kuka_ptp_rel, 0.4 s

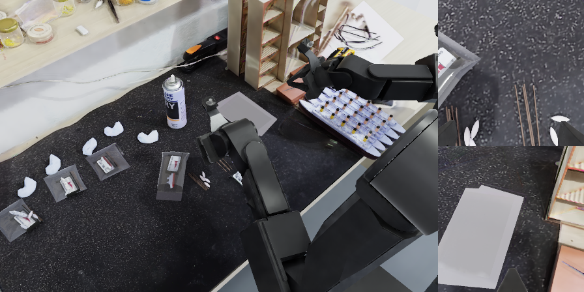R joints -23 32 51 -108 -33 -38 43, 465 -141 128, 79 20 -58, 24 -97 0, 0. L joints 14 -13 -22 100 16 11 -70, 466 133 92, 59 -16 -79, -24 -97 2, 67. Camera -66 626 920, 48 -45 -75, -69 -72 0

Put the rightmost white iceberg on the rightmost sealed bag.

L: PTP_REL {A1 6.53, A2 -2.87, A3 1.03, A4 -8.18, A5 6.88, A6 -8.08, A7 3.03}
L: GRIP(68.0)
